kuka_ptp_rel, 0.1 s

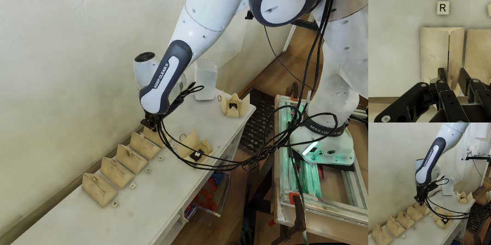R joints 19 43 -14 -113 21 154 11, 589 47 73, 0 0 -100, 34 94 0, 23. Camera 298 571 764, 19 -64 -75, -96 -29 0

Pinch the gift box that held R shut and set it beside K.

PTP_REL {A1 0.12, A2 -0.41, A3 -0.15, A4 -0.20, A5 -0.11, A6 -0.21, A7 0.06}
GRIP(54.4)
